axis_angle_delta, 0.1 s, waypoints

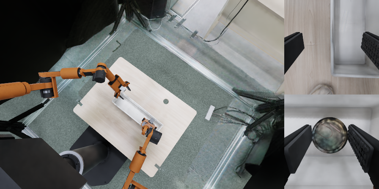R 464 -197 62, 22 0 -98, 1 -100 0, 48. L 512 60 149, 1 -40 -92, -100 -1 0, 71. Camera 375 -192 1202, 19 15 -97, 62 -78 0

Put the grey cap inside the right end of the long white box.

right position: 0.2 0.1 -1.6; rotation: 0.00 0.02 1.00 1.2; gripper: 3.8
left position: 0.0 -0.1 0.1; rotation: -0.69 0.52 0.50 0.8; gripper: 7.2
